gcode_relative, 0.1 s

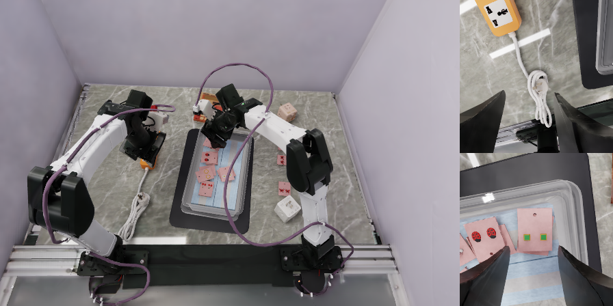R 402 -1 106, 22 54 -81, 94 -35 2, 55. L 287 224 152, 23 -10 -97, -42 -91 0, 57. Camera -185 21 933, 53 -7 -84, -4 -100 7

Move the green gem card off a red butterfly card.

T1 G91 G1 X0.0 Y0.0 Z0.0 A0.0 B0.0 C0.0 S54.6
T2 G91 G1 X0.0 Y0.0 Z0.0 A0.0 B0.0 C0.0 S55.9
